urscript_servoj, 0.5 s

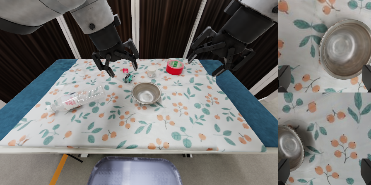R joints 42 -25 -50 -158 -1 146 -30, 406 -228 194, 11 30 -95, -32 -89 -32, 85. L joints -15 -2 -9 -148 -34 151 -44, 423 39 158, 4 -31 -95, 8 -95 31, 85. Camera 108 -30 384, 68 3 -73, 4 -100 0
servoj([0.7412, -0.4324, -0.8671, -2.7539, -0.0170, 2.5455, -0.5177]) # right
rq_move(1) # right
servoj([-0.2531, -0.0344, -0.1560, -2.5822, -0.5966, 2.6376, -0.7727]) # left
rq_move(0) # left

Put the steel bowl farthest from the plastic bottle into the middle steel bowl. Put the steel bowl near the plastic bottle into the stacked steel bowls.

servoj([-0.2644, -0.0463, -0.1388, -2.5811, -0.6019, 2.6119, -0.7628]) # left
